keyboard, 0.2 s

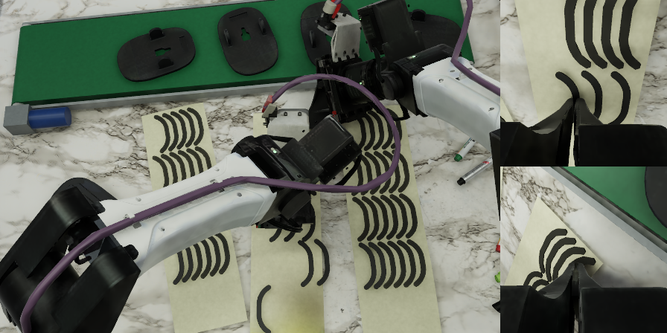R 17 834 425, -74 64 21, 65 59 48, 0. L -35 834 270, -5 93 35, 100 6 -1, 4. Camera 852, -9 92 38, 100 9 0

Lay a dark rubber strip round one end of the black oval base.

L> r5 i2 j1 x4
